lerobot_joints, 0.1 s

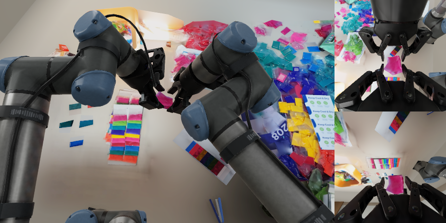R joints -41 -95 -85 -73 112 129, 421 118 386, -10 46 -88, -98 -21 0, 64. L joints -76 -74 -96 -101 63 91, 415 150 403, 9 -45 -89, -98 -20 0, 57. Camera 62 44 996, 46 11 -88, 23 -97 0
{"right_j1.pos": -41.4, "right_j2.pos": -95.1, "right_j3.pos": -84.6, "right_j4.pos": -72.9, "right_j5.pos": 112.0, "right_j6.pos": 129.1, "right_grip.pos": 73, "left_j1.pos": -76.1, "left_j2.pos": -74.1, "left_j3.pos": -96.0, "left_j4.pos": -100.9, "left_j5.pos": 62.9, "left_j6.pos": 91.2, "left_grip.pos": 65}

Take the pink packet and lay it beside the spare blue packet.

{"right_j1.pos": -41.5, "right_j2.pos": -94.9, "right_j3.pos": -84.9, "right_j4.pos": -72.4, "right_j5.pos": 112.1, "right_j6.pos": 129.1, "right_grip.pos": 72, "left_j1.pos": -76.1, "left_j2.pos": -74.1, "left_j3.pos": -96.0, "left_j4.pos": -100.9, "left_j5.pos": 62.9, "left_j6.pos": 91.2, "left_grip.pos": 20}
